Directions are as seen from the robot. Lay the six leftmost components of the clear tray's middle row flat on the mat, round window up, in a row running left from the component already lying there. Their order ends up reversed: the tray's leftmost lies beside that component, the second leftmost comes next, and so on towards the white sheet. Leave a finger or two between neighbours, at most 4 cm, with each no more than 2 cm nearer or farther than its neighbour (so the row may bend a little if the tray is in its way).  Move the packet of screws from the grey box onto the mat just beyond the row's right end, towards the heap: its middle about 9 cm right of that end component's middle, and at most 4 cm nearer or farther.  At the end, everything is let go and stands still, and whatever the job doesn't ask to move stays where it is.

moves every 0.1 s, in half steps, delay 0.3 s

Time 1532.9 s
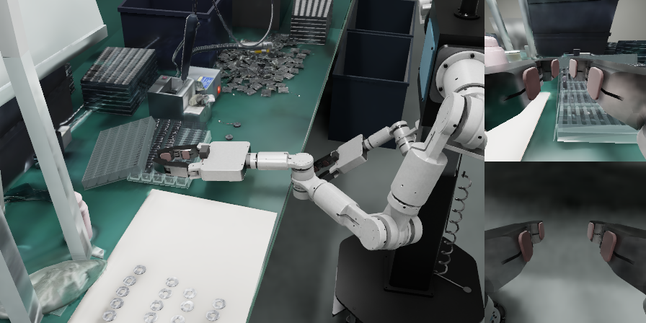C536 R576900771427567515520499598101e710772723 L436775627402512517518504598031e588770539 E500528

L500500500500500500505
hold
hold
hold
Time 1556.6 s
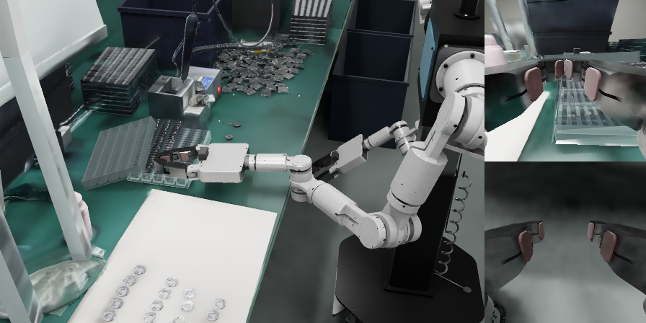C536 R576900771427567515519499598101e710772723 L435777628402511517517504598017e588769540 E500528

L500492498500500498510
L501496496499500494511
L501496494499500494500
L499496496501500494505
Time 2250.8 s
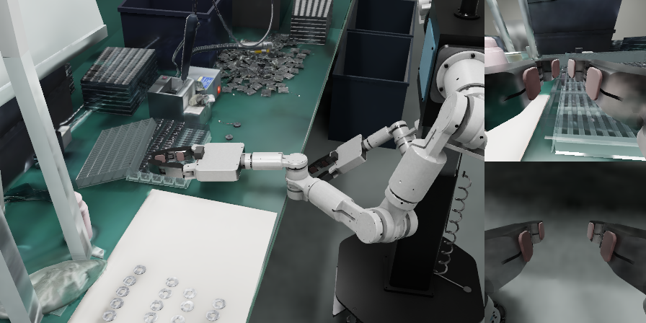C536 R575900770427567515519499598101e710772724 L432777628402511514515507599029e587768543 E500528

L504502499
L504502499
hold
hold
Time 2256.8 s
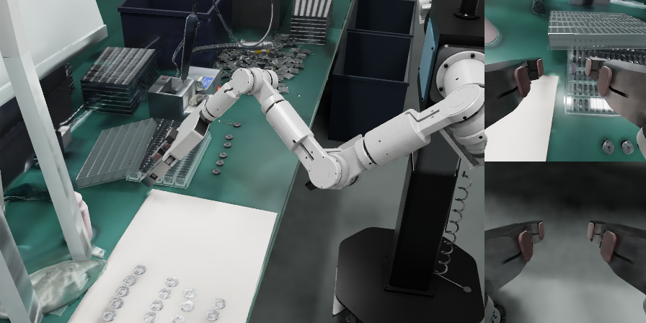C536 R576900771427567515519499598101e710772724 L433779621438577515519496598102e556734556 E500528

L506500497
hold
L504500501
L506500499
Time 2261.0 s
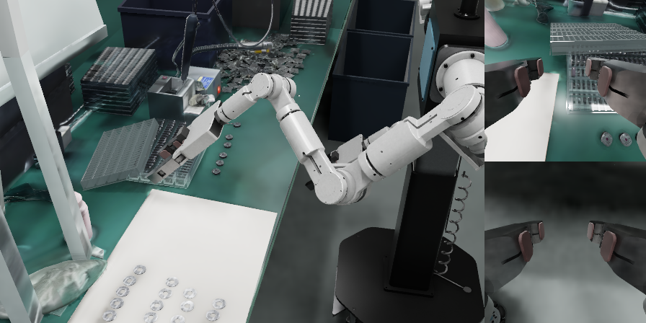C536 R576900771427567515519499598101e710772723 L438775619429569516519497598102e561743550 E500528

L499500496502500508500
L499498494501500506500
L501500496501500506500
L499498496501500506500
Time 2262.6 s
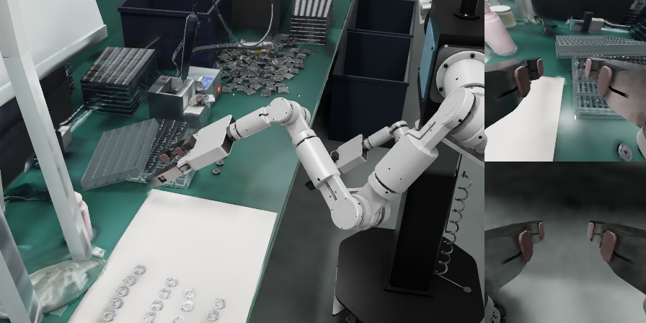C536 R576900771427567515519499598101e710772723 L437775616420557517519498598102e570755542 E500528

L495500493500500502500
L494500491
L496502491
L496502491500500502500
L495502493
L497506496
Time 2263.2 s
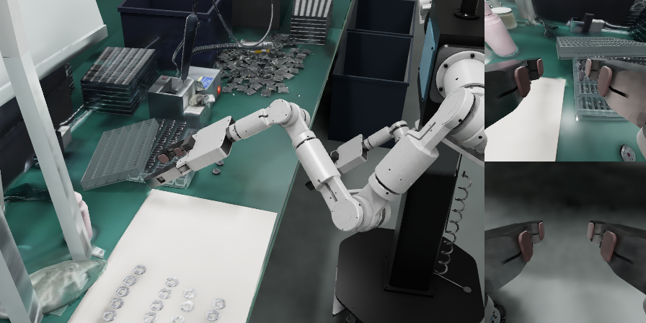C536 R576900771427567515519499598101e710772723 L436775614419556517519498598102e570755540 E500528

L496504499
L496504499
L498502500
hold
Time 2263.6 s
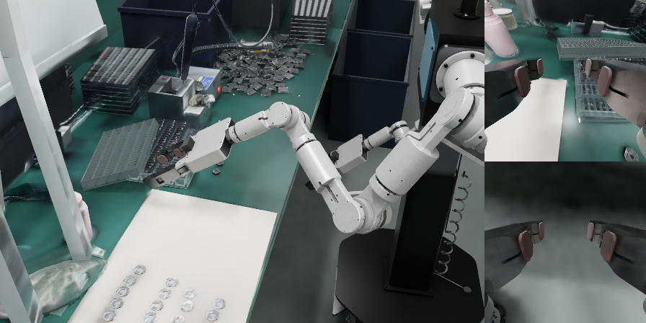C536 R576900771427567515519499598101e710772723 L435775614418555518520497598102e571756539 E500528

L498504500
L498504500
L500506500
L500506498
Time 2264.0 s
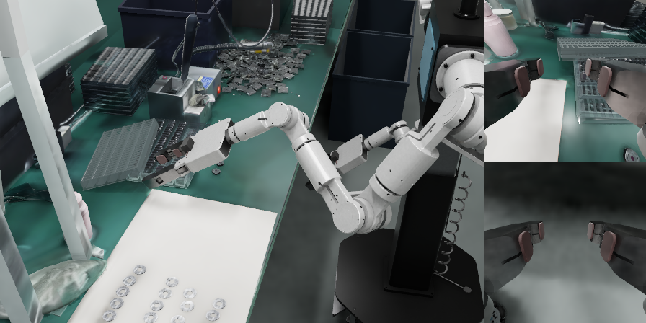C536 R576900771427567515519499598101e710772723 L435775614418555518520497598102e571756539 E500528

L500504500
L498504500
L498506500
L500506500
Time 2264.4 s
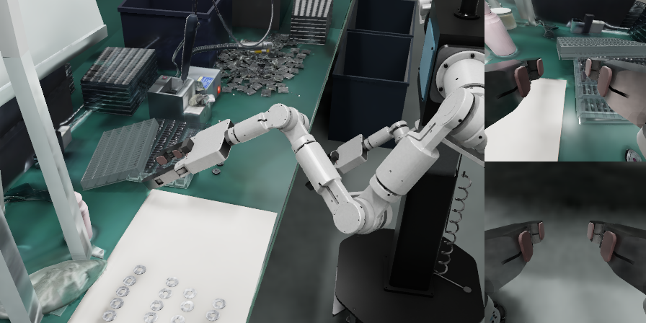C536 R576900771427567515519499598101e710772723 L435776614418555518520497598102e571756539 E500528

L500506498
L500504498
hold
hold
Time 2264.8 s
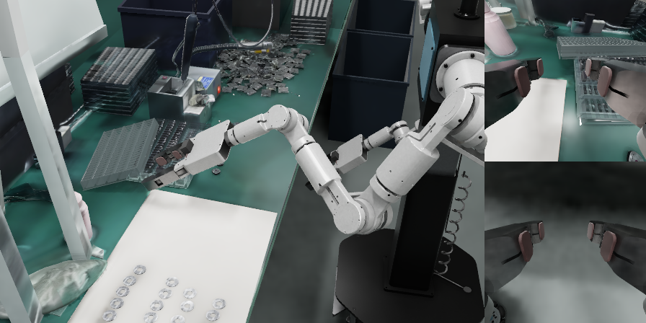C536 R576900771427567515519499598101e710772723 L434777614418555518519497598102e571756539 E500528

hold
L500502500
L500504500
L500504500
L498502500
hold
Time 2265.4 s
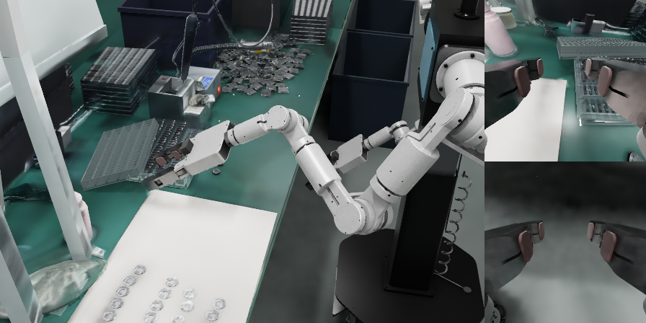C536 R576900771427567515519499598101e710772723 L434777614418554518519497598102e572756539 E500528

hold
hold
hold
L500498500
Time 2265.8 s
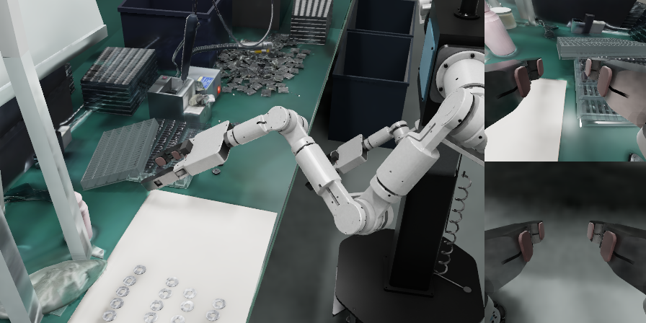C536 R576900771427567515519499598101e710772723 L434777614418554518519497598102e572756539 E500528

L500496502
L500492500
L500490500
L498488500
L498488500
L498492500
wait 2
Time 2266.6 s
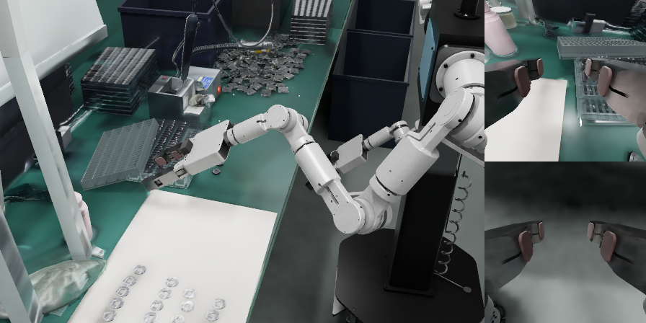C536 R576900771427567515519499598101e710772723 L434776614418555517519497598102e571756539 E500528

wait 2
L500498498
L497498496
L495498497
L496500499
L498502500
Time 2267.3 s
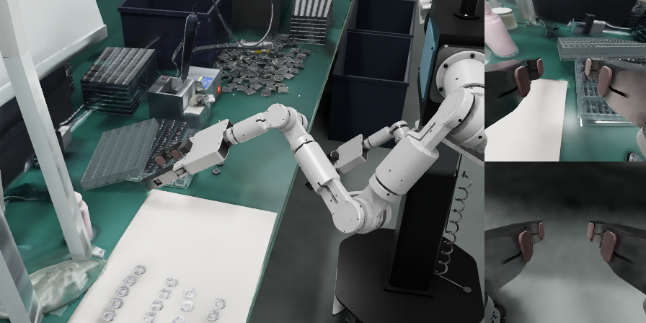C536 R576900771427567515519499598101e710772723 L434776614418555518519497598102e571755539 E500528

L498504498
L498506500
L500506500
L500504500
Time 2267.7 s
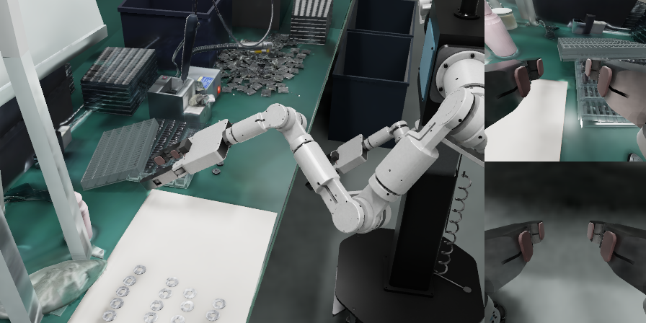C536 R576900771427567515519499598101e710772723 L433776614418555518519497598102e570755539 E500528

L500504500
L500504500
L500506500
L500506500
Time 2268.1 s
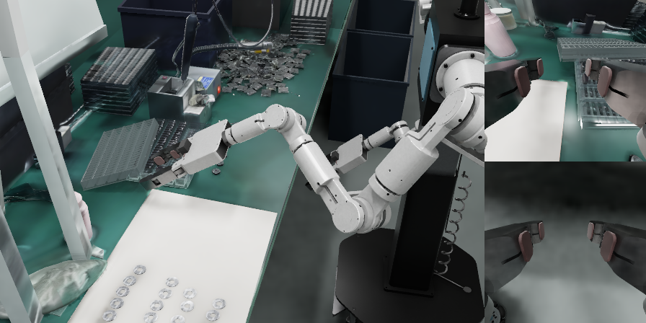C536 R576900771427567515519499598101e710772723 L433776614418555518519497598102e570755539 E500528

hold
hold
hold
hold
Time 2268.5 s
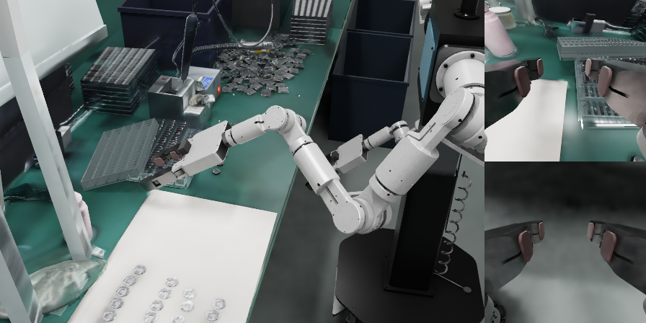C536 R576900771427567515519499598101e710772723 L433777614418555518519497598102e571756539 E500528

hold
L500502500499500496500
L500504498498500492500
L500500500
L502496502
L504498499
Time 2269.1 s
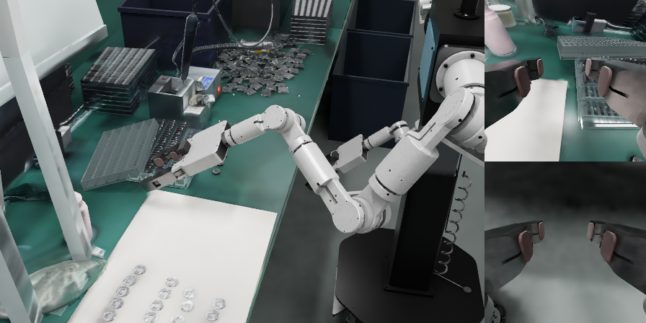C536 R576900771427567515519499598101e710772723 L433777613419557518519497598102e570755540 E500528

L504500499
L504500499
L506498499
L504498499
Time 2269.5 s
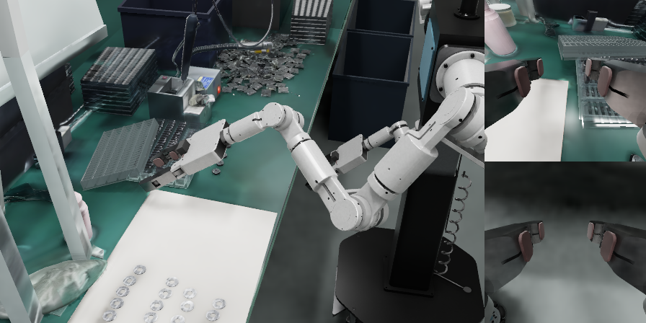C536 R576900771427567515520499598101e710772723 L433777613420557517519497598102e569754540 E500528

L504498499
L504498499
L504498499
L504496499
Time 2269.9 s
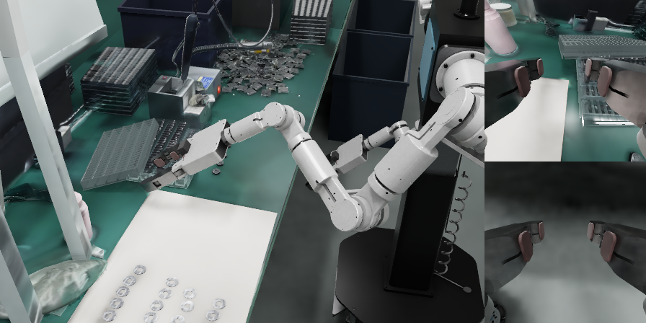C536 R576900771427567515520499598101e710772723 L434777613420557517519497598102e569754540 E500528

L502496500
L502496502
hold
hold
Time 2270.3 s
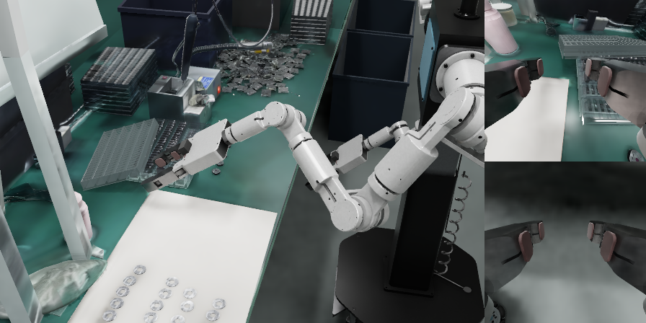C536 R576900771427567515520499598101e710772723 L434777612420558517519497598102e569754540 E500528

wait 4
L500502498
L500504500500500498500
L500504500
L498504500
L498506500
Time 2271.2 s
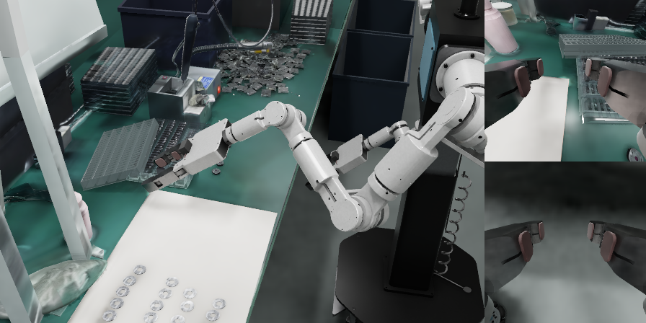C536 R576900771427567515520499598101e710772723 L435777612420558517518497598102e569754540 E500528

L498504500
L498504500
L498504498
L498504498
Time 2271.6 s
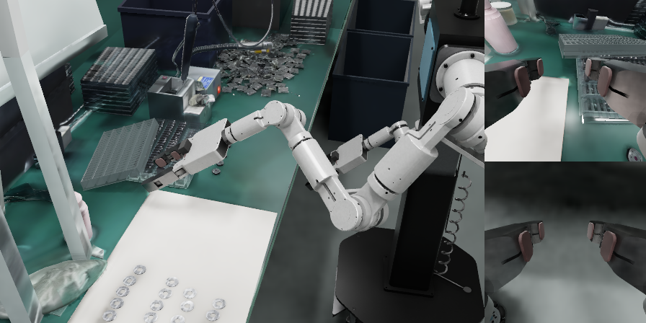C536 R576900771427567515520499598101e710772723 L434777612420558517519497598102e569754540 E500528

L496502501
hold
hold
hold
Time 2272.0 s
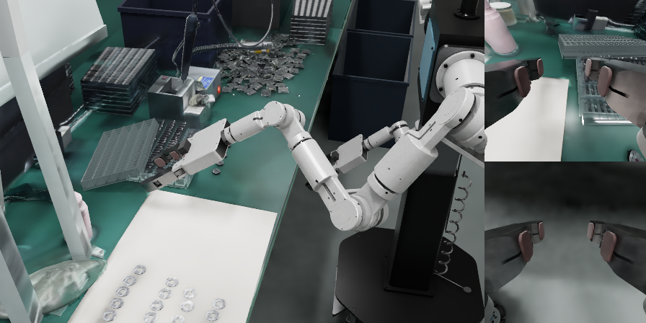C536 R576900771427567515519499598101e710772723 L433777613420558517519497598102e569754540 E500528

hold
L498502500499500496500
L496504501
L496498501
L498500498
L496502501
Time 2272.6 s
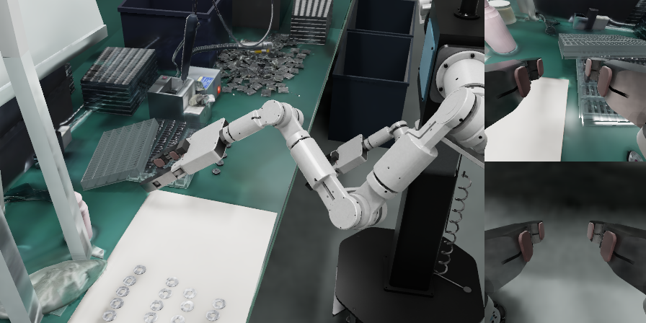C536 R576900771427567515519499598101e710772723 L433777613421559517519497598102e568753540 E500528

hold
hold
hold
hold
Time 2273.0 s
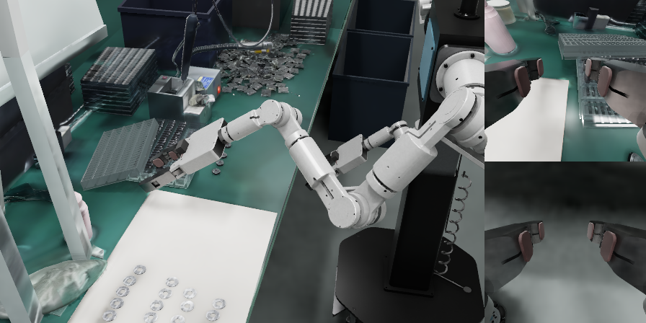C536 R576900771427567515519499598101e710772723 L433777613421559517519497598102e568752541 E500528

L500500502
L498500502
L498500502
L498500502
L498502500
L498500500
hold
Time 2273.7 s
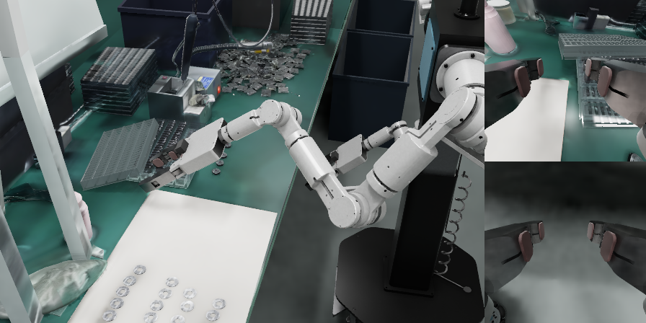C536 R576900770427567515519499598101e710772724 L432777613421559517518497598102e568752541 E500528

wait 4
L500500500499500496500
L502500500
hold
hold
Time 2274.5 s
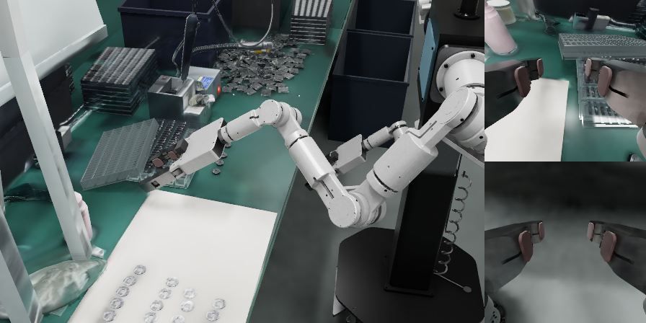C536 R576900770427567515519499598101e710772724 L432778613422560517518496598102e568752541 E500528

hold
L500500500
L498502500
hold
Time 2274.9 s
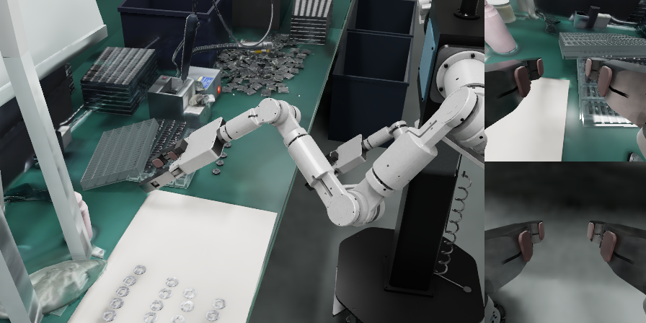C536 R576900770427567515519499598101e710772724 L432778612422560516518497598102e567751541 E500528

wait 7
L500500500
L500494498
L500490498
L498490500
L498488500
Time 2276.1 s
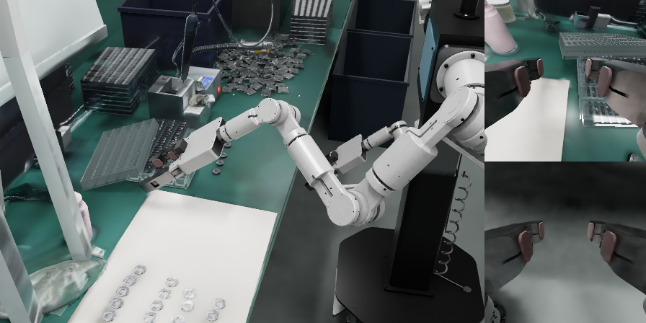C536 R575900770427567515519499598101e710772724 L432778612422561516518497598102e567751541 E500528

L498488500
L498488500
L498492502
L500496500
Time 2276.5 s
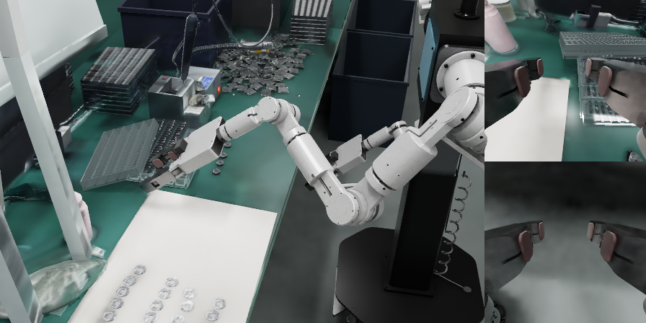C536 R575900770427567515519499598101e710772724 L432777612423561516518497598102e566750542 E500528

hold
hold
L501498504
L501498504
